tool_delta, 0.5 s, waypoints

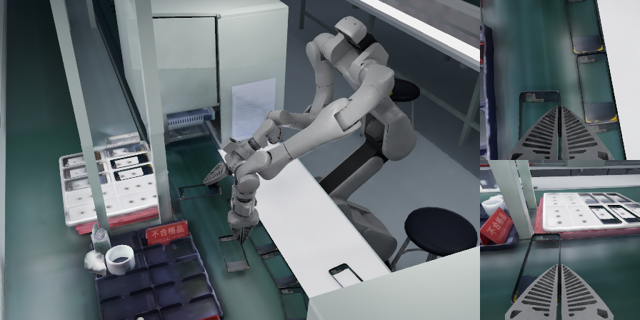R -134 1199 1592, -77 62 -18, -24 0 97, 3. L 3 1216 1271, -5 98 18, 97 1 24, 2. Camera 1273, 0 56 83, 100 0 0

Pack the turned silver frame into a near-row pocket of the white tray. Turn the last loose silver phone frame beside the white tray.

R578550550500500500497 L637456518514509439498
